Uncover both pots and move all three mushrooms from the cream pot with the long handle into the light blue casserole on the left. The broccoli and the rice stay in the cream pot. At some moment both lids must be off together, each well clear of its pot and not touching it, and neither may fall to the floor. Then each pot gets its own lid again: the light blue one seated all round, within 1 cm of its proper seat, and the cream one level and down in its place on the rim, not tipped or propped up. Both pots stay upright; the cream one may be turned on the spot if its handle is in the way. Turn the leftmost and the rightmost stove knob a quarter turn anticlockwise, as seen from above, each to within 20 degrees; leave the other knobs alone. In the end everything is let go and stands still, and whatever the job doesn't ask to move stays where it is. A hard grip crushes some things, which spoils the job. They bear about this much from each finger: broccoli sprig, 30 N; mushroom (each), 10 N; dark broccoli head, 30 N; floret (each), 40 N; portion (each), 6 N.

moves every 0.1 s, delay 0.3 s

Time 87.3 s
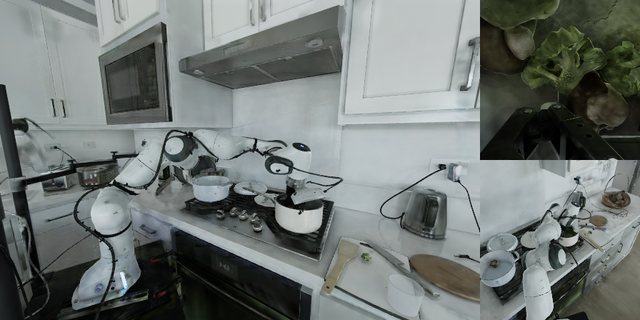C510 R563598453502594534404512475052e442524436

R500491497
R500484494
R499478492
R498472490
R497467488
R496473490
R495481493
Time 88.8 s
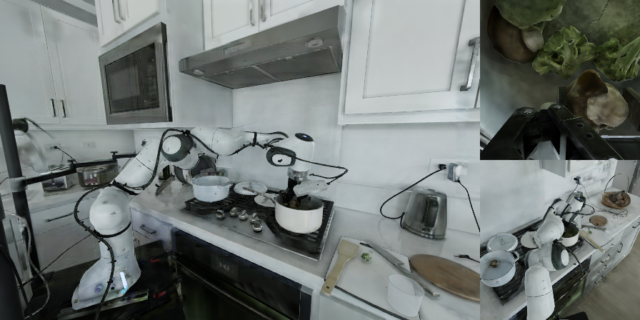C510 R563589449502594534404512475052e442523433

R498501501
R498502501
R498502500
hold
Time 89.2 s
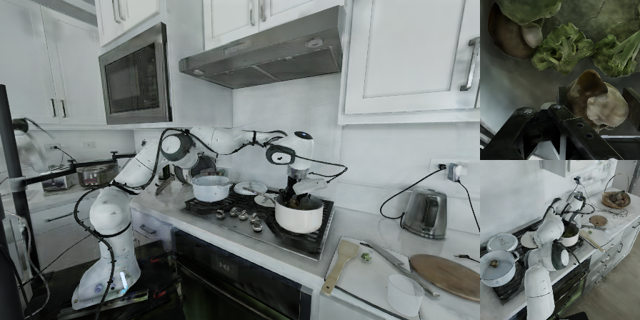C510 R563587449502594534404512474052e442522433

hold
hold
hold
R502500500
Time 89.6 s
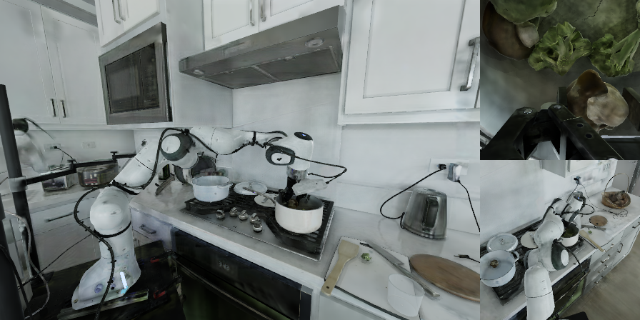C510 R562588449502594534404511475052e441522433

R502500500
R502501500
R502501500
R502501500
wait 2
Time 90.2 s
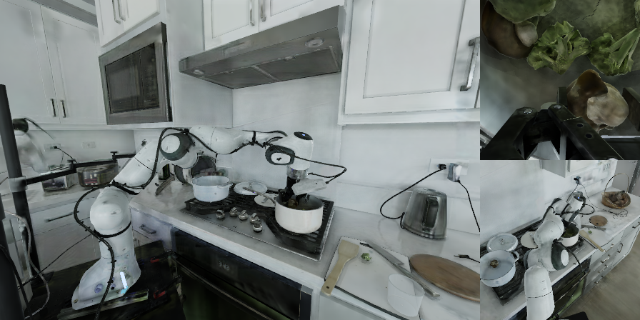C510 R562588449502594534404511475052e441522433

hold
R500484493
R500467487
R497450481500504500500
R492439477501509500500
R479437481501515501500
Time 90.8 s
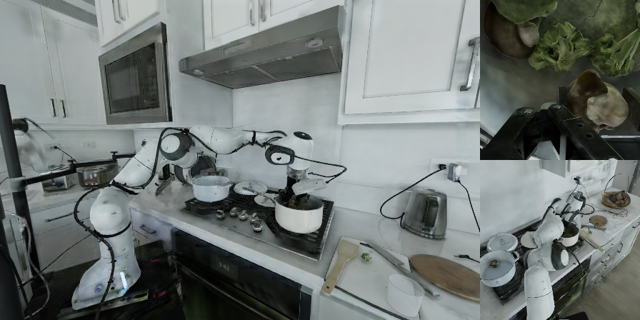C510 R563586448503594534404512475052e440520432

R466439487501520502500
R446457510501508503500
R431474531502495503500
R423489547502486502500
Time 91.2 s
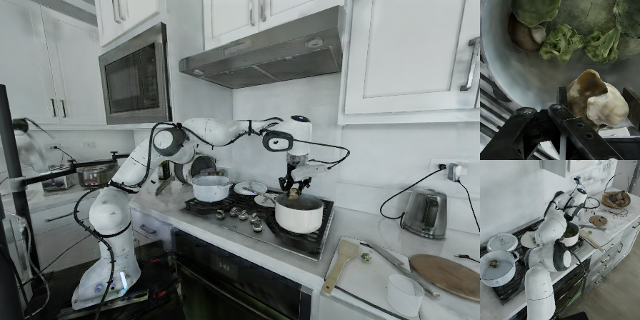C510 R561568441509594533402514486052e434513430

R421498551503481502500
R421501551503479501500
R421500549504478500500
R422498547504478500500
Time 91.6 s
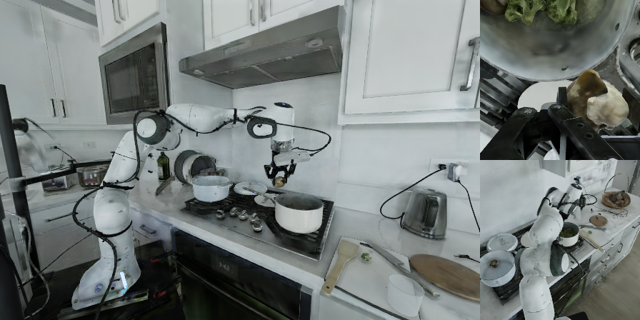C510 R544561451505595532403512480052e421502429

R422496546504478500500
R424496545504478499500
R426496545504478499500
R428498545503478499500
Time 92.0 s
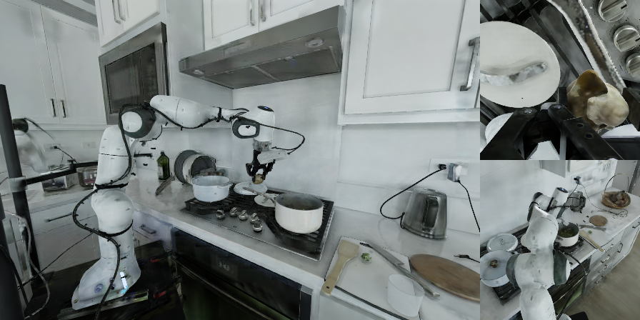C510 R519561470495594533411510455052e405494424

R431500545503478500500
R434501546503478500500
R437503546502479500500
R439503546502479499500
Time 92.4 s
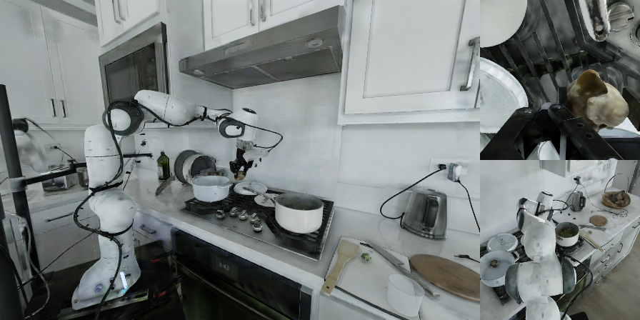C510 R499561484487594533423511438052e396490419

R440503547502479499500
R441504547502479500500
R442504547502479500500
R450515541502483500500
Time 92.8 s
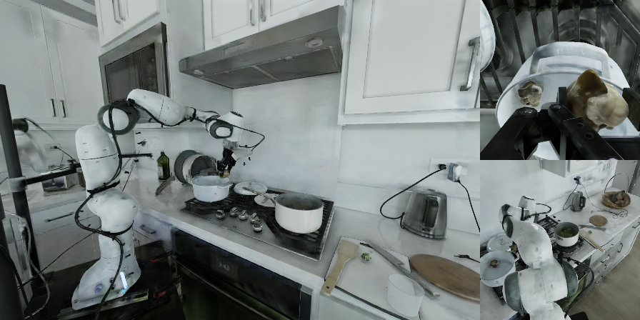C510 R474563503478593529443512419052e391489417

R458524537502487500500
R472536527502493501500
R482544520502497502500
R490550517502500502500
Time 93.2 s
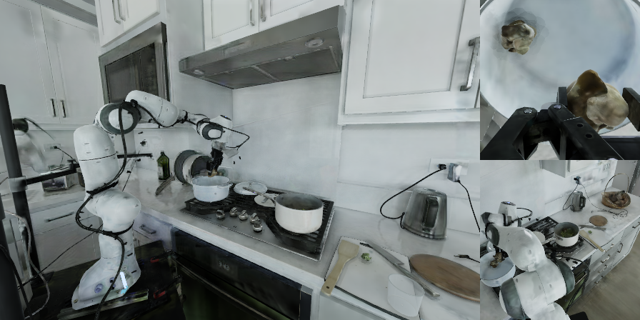C510 R455567518474594524461512409052e389488418

R493552516502502503500
R493550516502502503500
R494547516502502502500
R497538515502502502500
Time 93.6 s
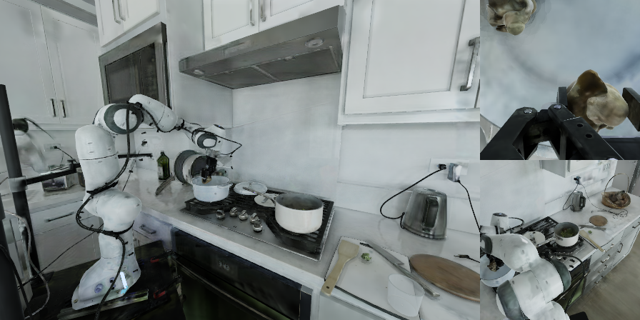C510 R448581523473594522465512407052e389489421

R499530513502503502500
R503517510502503502500
R506507508503503502500
R508501506503503502500
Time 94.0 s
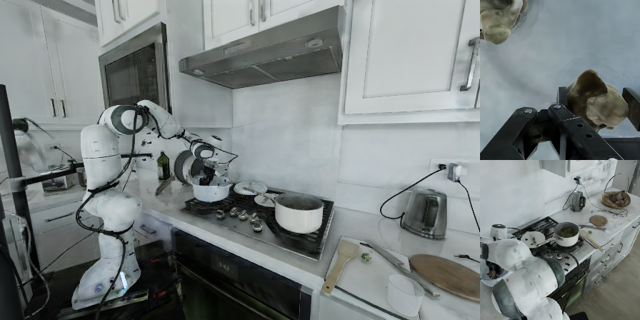C510 R444594526473594522466512407052e390489425

R509498505503503502500
R509498505502503502500
R508498504502503503500
R508498503501502502500
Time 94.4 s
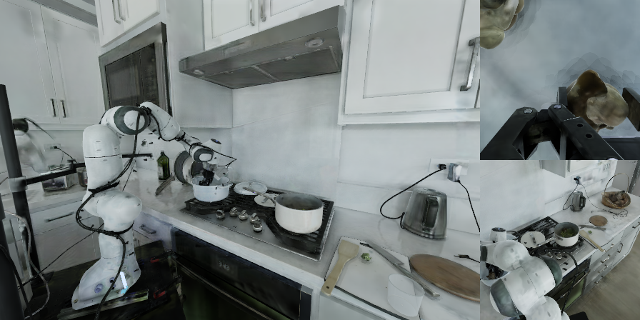C510 R443597527473594522466512407052e390490426

R508499502
R506500502
R503500502
hold
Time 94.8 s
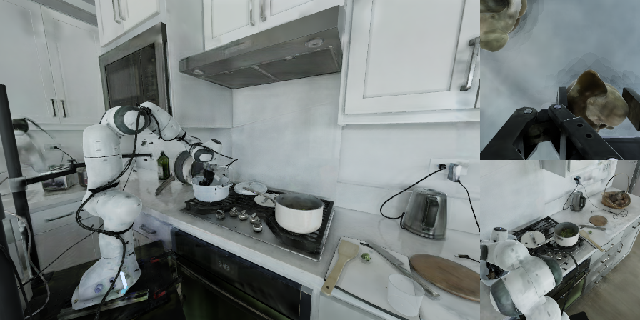C510 R444597527472593525464514408052e390490427

hold
hold
R499499499
R499499499
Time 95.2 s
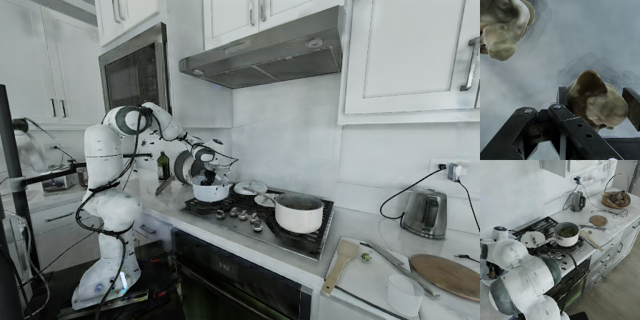C510 R445597528473593525463514408052e391490428

hold
hold
hold
R500500499500500500508
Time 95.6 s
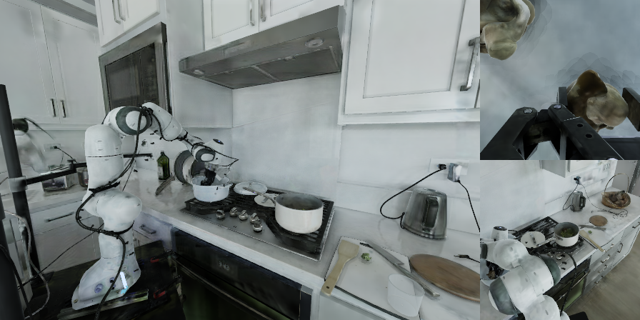C510 R445597528472593524463513408052e391490428

R500500499500500500508
R500500499500500500507
hold
hold
hold
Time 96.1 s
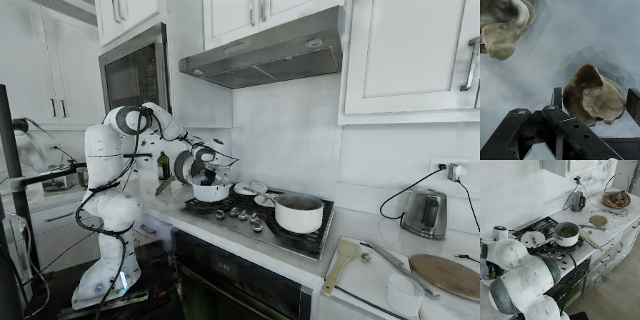C510 R445597528472593524463513408060e391490428

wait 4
R501493498
R503486496
R509467491
R515449486
R520437481
R523432478
